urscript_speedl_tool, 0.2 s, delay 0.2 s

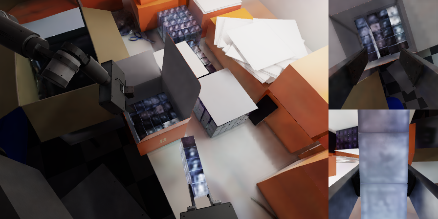R 110 728 92, -17 37 91, -98 1 -19, 43. L -128 686 387, 34 94 4, 10 0 -100, 53. Camera 958, 0 89 46, 100 0 0

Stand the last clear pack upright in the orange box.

speedl(in_tool([-0.054, 0.267, 0.144, -0.87, -0.01, -0.32]), a=5) # right
rq_move(255) # right
speedl(in_tool([0.003, 0.228, -0.076, -0.37, 0.01, 1.00]), a=5) # left
rq_move(68) # left
